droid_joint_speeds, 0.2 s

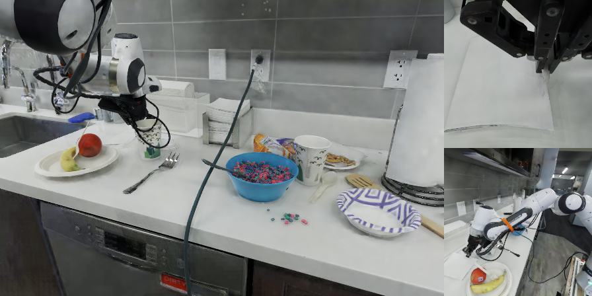R joints 11 48 28 -81 -19 144 17, 672 453 42, 20 29 -94, 41 -89 -19, 8. Camera 149 -364 366, 71 59 -39, 63 -77 -1

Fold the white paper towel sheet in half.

[0.00, -0.01, 0.00, -0.01, 0.00, 0.00, 0.00, 1.00]
